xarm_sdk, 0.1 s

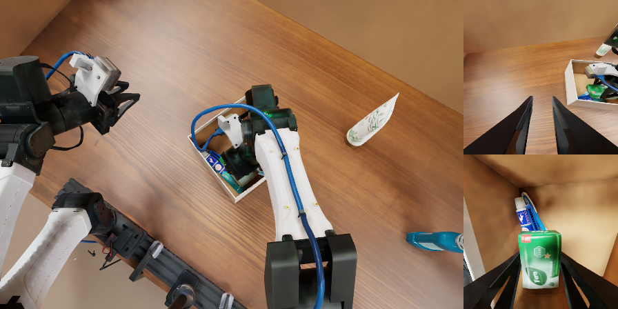R 291 62 64, -17 22 -96, 93 -29 -24, 52. L 256 306 217, 83 -16 -54, -19 -98 1, 32. Camera 146 -22 758, 22 15 -96, 56 -83 0
right.set_servo_cartesian([291.4, 61.5, 63.9, -166.2, -9.0, 70.1])
right.set_gripper_position(444)
left.set_servo_cartesian([256.1, 306.0, 217.0, 178.9, -57.3, -9.8])
left.set_gripper_position(272)

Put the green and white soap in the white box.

right.set_servo_cartesian([290.8, 59.4, 61.8, -165.9, -8.8, 69.8])
right.set_gripper_position(101)
left.set_servo_cartesian([256.1, 306.0, 217.0, 178.9, -57.3, -9.9])
